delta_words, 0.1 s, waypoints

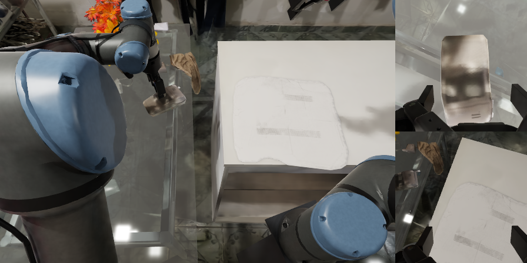R 224 280 453, -14 89 44, 95 -1 31, 88. L -161 651 579, 0 100 1, -47 -1 88, 87. Camera 749, -1 85 52, 100 1 0

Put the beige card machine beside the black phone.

L down 6 near 2 tipnear 1 open 1
